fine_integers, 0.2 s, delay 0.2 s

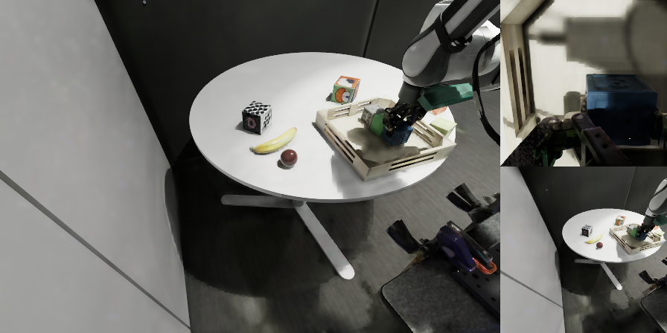R 502 -105 47, 0 0 -100, 17 98 0, 52. Camera 146 532 534, 65 -26 -71, -43 -90 -7
50193,-10488,4663,2736,31272,-37,5187

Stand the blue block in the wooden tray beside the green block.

50321,-10540,4464,2751,31359,-15,1207
